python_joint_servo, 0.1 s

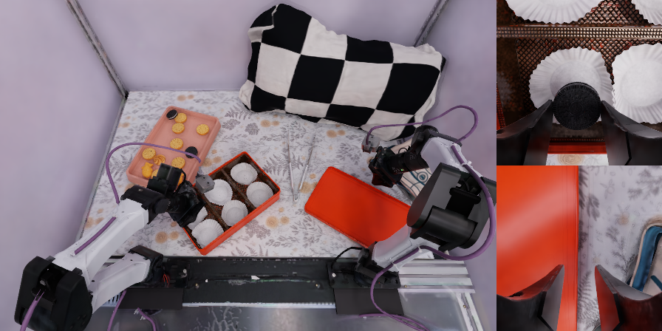R joints -27 95 64 -54 -30 -82, 290 -388 73, 28 42 -86, 84 -54 2, 34. L joints -20 59 30 -37 16 27, 178 212 52, 29 -38 -88, -78 -63 1, 45. Camera -123 11 857, 51 2 -86, 1 -100 -2
right.servo_j([-0.469, 1.660, 1.112, -0.951, -0.522, -1.439])
right.gripper.move(0.034)
left.servo_j([-0.356, 1.028, 0.531, -0.650, 0.275, 0.470])
left.gripper.move(0.045)

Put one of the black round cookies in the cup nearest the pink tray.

left.servo_j([-0.364, 1.085, 0.510, -0.564, 0.258, 0.453])
left.gripper.move(0.038)
